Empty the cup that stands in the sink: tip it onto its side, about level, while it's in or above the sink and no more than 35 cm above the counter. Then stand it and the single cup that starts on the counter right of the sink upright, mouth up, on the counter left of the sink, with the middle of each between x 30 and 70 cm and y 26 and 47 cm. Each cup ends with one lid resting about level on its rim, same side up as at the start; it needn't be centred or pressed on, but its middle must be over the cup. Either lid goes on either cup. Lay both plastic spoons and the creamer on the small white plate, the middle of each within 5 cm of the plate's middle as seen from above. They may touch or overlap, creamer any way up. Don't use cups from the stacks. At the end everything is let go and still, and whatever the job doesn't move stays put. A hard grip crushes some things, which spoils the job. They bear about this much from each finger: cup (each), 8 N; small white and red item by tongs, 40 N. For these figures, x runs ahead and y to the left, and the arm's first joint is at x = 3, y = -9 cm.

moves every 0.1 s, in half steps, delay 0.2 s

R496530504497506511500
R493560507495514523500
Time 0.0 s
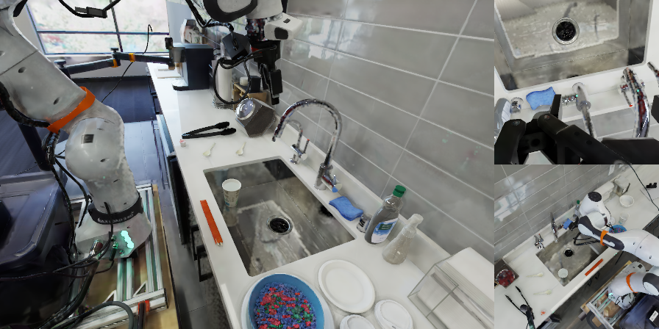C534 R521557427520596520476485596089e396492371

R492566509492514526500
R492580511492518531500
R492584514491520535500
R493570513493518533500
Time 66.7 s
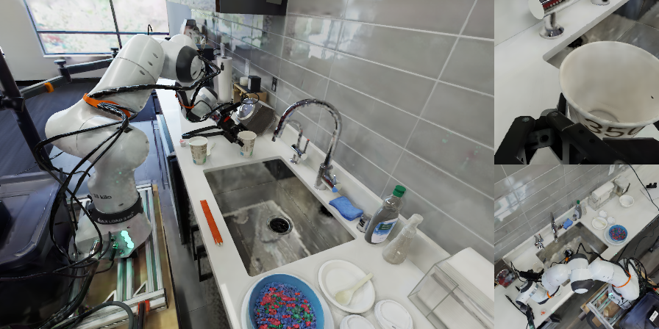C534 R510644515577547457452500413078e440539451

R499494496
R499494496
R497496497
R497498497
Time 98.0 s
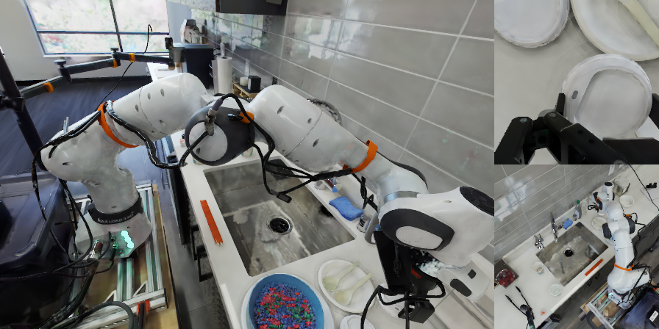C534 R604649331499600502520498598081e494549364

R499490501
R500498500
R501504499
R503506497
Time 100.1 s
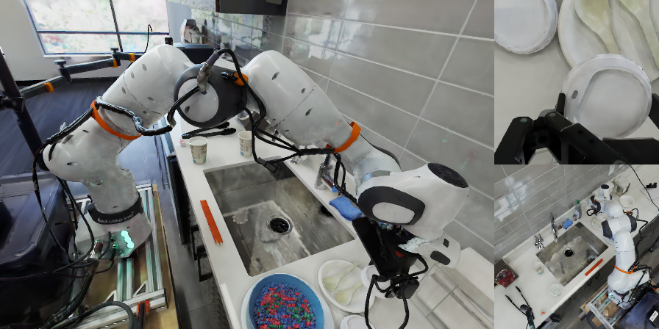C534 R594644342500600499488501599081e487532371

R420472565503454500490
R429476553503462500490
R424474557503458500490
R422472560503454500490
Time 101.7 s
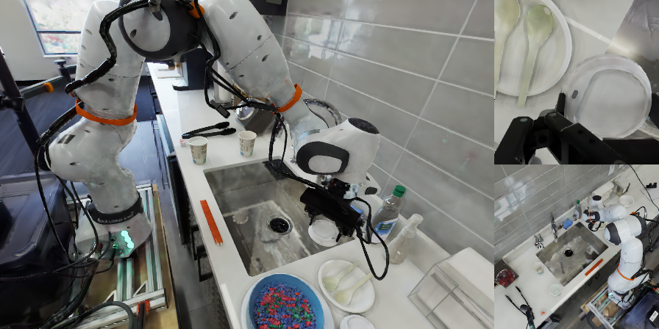C534 R564636374499600500422499562080e465505378

R440476545501462499490
R434474547501460499490
R430474552500456497490
R441476543500462497490
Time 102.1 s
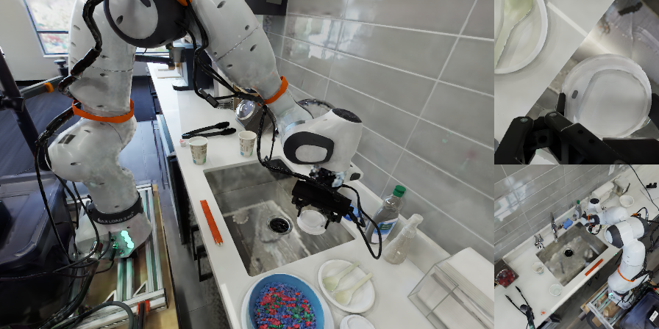C534 R556634381499600500411499546080e459501380

R436474549500460497490
R430474552500456500490
R441476540500462500490
R438476546499460499490
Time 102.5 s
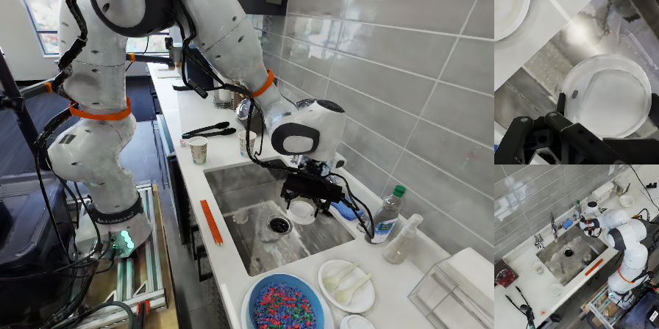C534 R549632389499600500404499528080e453498381

R434474550500456497490
R444478540500462497490
R437476545501460499490
R433474549501456499490
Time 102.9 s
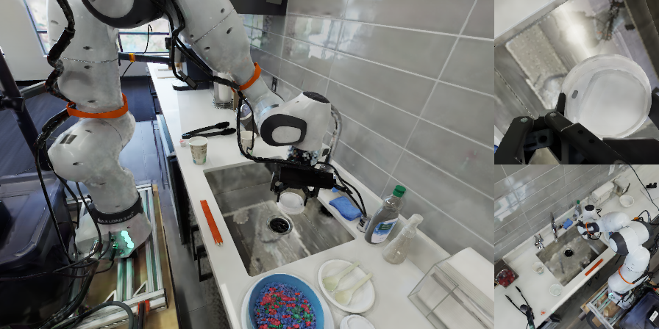C534 R541630397499600500400499509080e447495383

R444476540501464499490
R440474547501460499490
R434474553501456499490
R444478543501464499490
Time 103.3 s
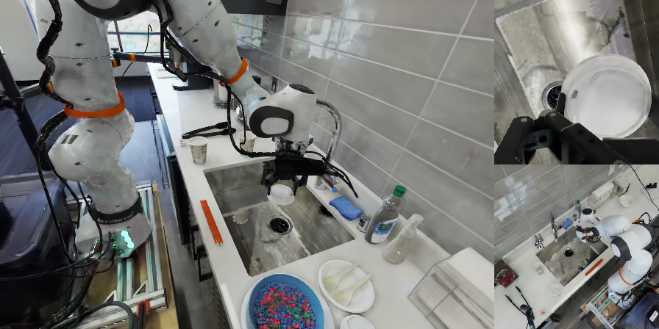C534 R534628404499600499401499489080e441493384

R437476547503462500490
R431474553503458500490
R443478542503466500490
R436476552504462501490
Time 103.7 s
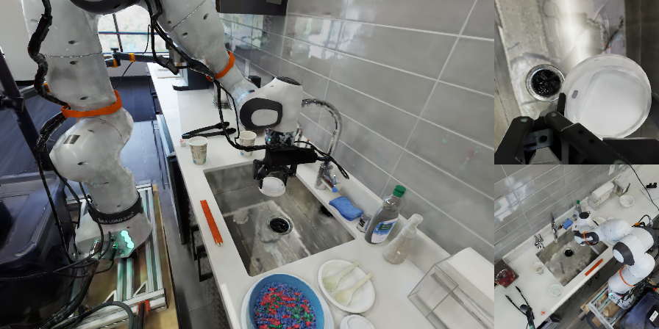C534 R527626411500600498405499469080e435491386

R431474556504458501490
R441478546506466503490
R437476553506462503490
R434476559504458504490
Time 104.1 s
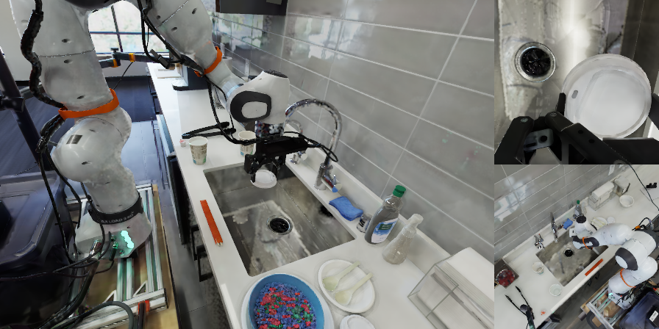C534 R520624419501600498413500451080e429490386

R444478549504466504490
R441478557504464504490
R440478564504460504490
R447480554503466506490
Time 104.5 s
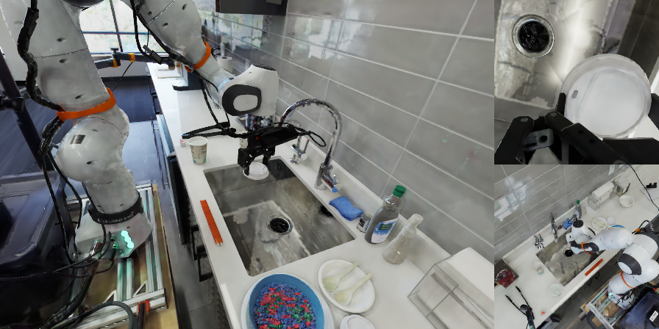C534 R514622427502600498423500436080e425490387

R447480563503464506490
R449480570503460506490
R457482561503466506490
R461482571503464506490
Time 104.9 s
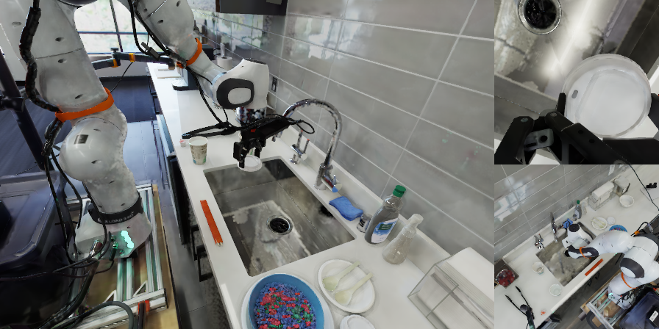C534 R509620437502600499437500422080e422489387

R464482580501460507490
R470482574501464507490
R474486584501464507490
R480492589501462507490
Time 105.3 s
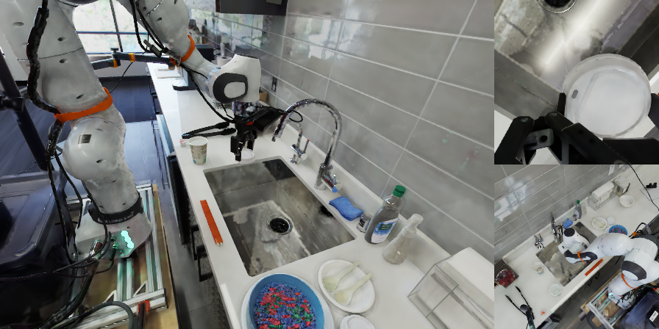C534 R504618447503600499453501412080e421489388

R485496586500462508490
R488500592499462510490
R494502595497462509490
R498502596497462509490
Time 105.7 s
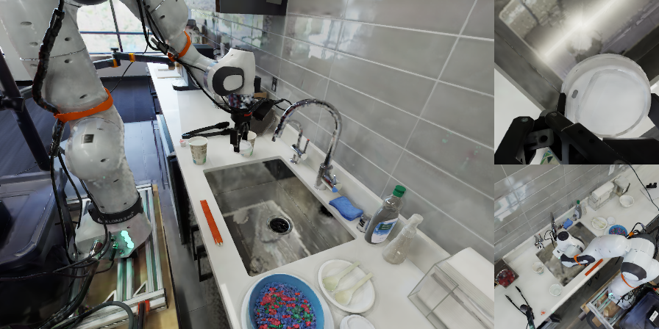C534 R501617459504600500469502405080e423490391

R503504600497462509490
R507504602497462509490
R508504597497464509490
R508506575497472509490
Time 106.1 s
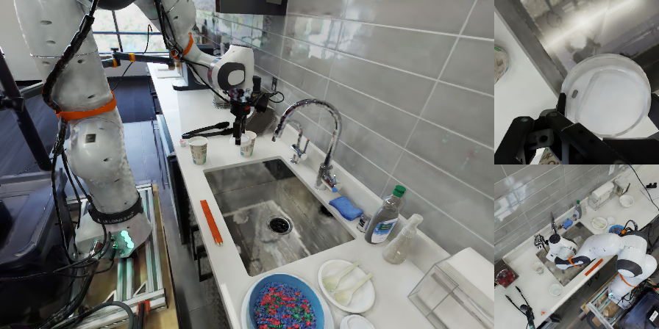C534 R500616473503600501487501401080e430492395

R509506565497476509490
R511506555496480507490
R509504551497482506490
R505502547497484506490
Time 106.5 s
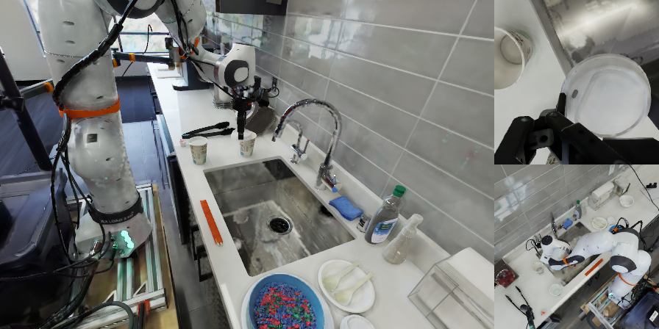C534 R501617483502600501499501400080e436494399

R503502540497486506490
R502502533497488506490
R503502528497488506490
R502502527497490506490
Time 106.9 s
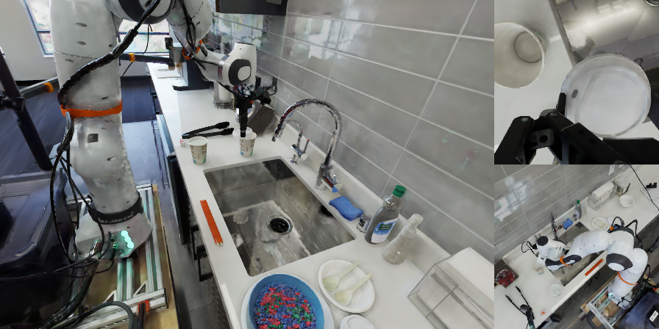C534 R502617488502600501505501400079e440496401

R502502527494490506490
R500500525494490506490
R500500520497492506490
R500500514497494506490
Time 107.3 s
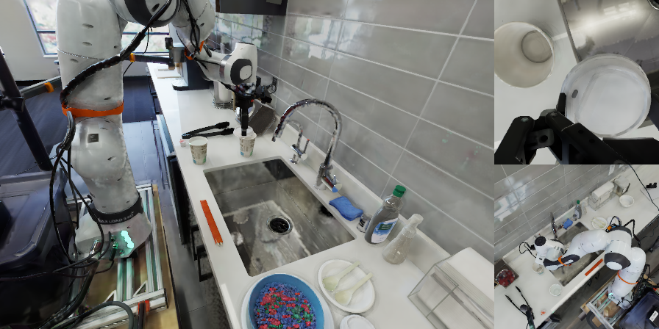C534 R503617491502600501509501400079e442497403

R499500507497496506490
R499500504497496506490
R497500503497496506490
R497500503497496506490
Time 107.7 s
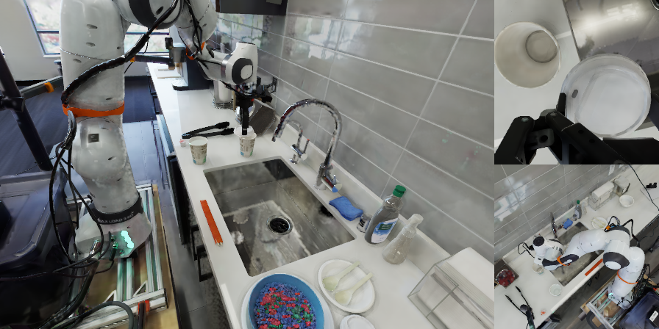C534 R503617493502600501510501400079e443497404

R499500504
R497500506
R499500504
hold
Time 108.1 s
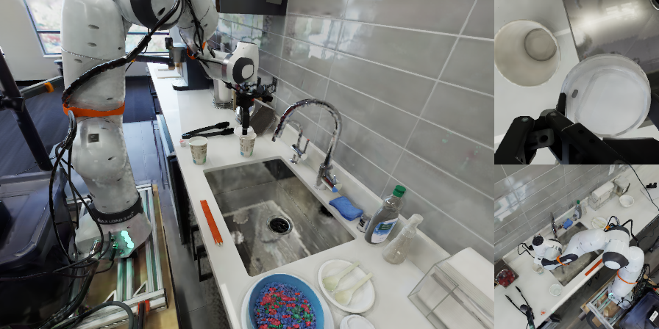C534 R503617493501600500511500401079e444498404

hold
hold
hold
hold
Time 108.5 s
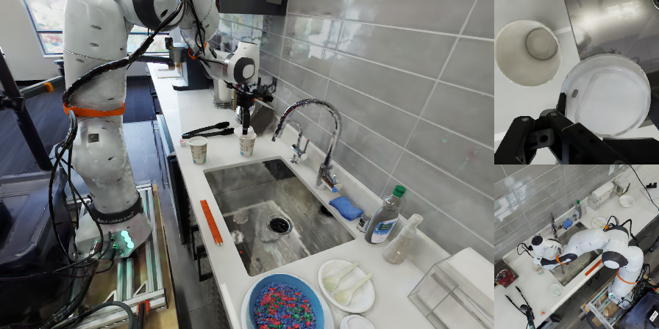C534 R503617493500600500512500401079e445498405

R503504528
R509510556
R512516576
R517524592
R522528597
R525528594496502496490
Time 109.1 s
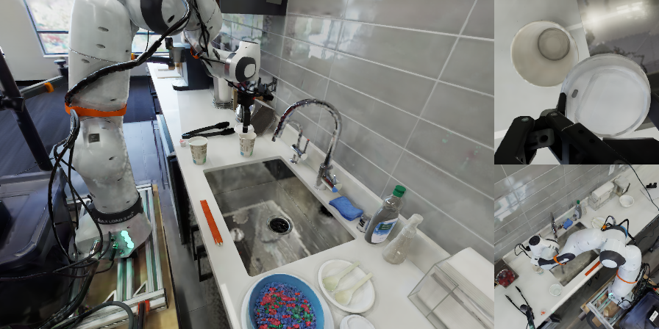C534 R503618501498600501513502401079e448501408

R525524569496502496490
R525532552496504496490
R524538535496504493490
R523542528496504493490
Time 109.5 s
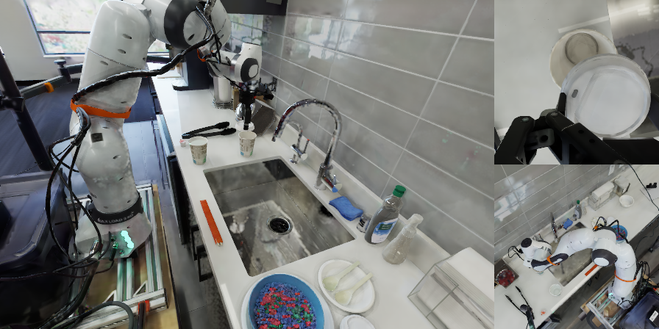C534 R504621512497600502513502401079e454507414

R517538522496502493490
R514534517497502492490
R514528511497502492490
R514524508498502490490
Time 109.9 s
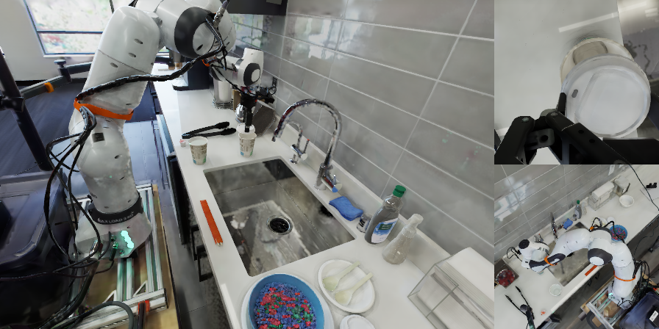C534 R505626515496600501513501401079e458511417

R514524508498502490490
R514524508498502490490
R514522511500502489490
R514520511500502489490
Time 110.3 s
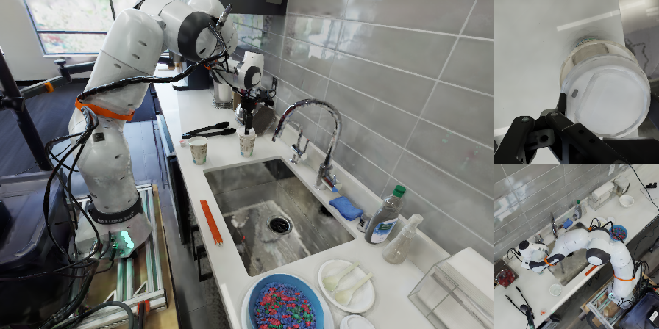C534 R505629515495600499513500401079e459513419

R514516511501502490490
R514512511501502490490
R514510511501502490490
R514508511501502490490
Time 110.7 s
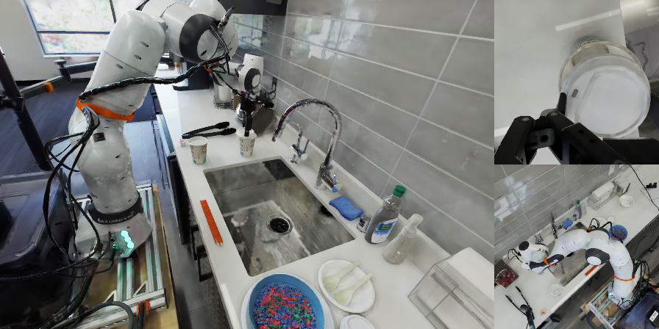C534 R505631515495600499512500401079e459514419

R513506510501502490490
R513506510501502490490
R510506507501502490490
R506504506500502494490
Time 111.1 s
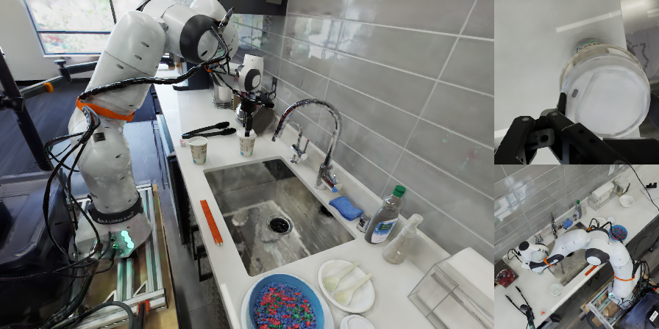C534 R506631516497600499512500401079e459514420

R503502500
hold
hold
hold
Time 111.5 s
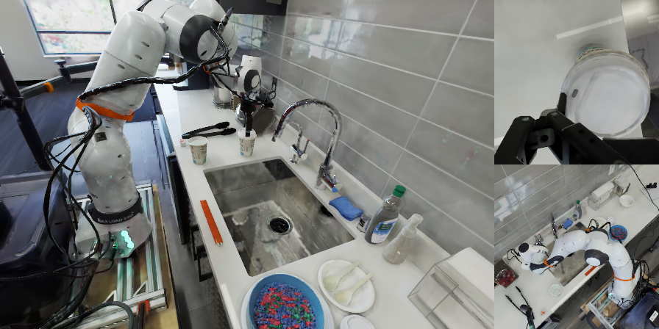C534 R507632516500600499511499401079e459514420

hold
hold
hold
R499500499500500500514
R499500499500500500510
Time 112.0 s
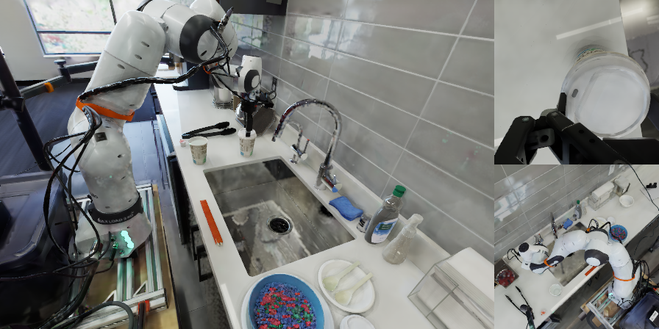C534 R507632516500600499511499401079e459514420

R499492499500500500510
R499482499
R494442500501498499500
R489404500500496497500
